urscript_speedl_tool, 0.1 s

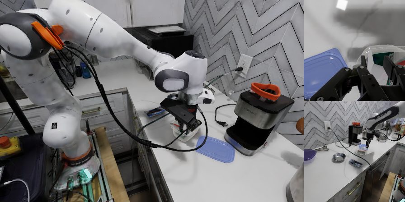R 137 497 476, 0 100 0, -62 0 78, 35. Camera 583, -1 58 82, 100 2 0

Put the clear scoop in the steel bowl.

speedl(in_tool([-0.004, 0.003, -0.004, 0.00, 0.00, 0.00]), a=5)
rq_move(155)
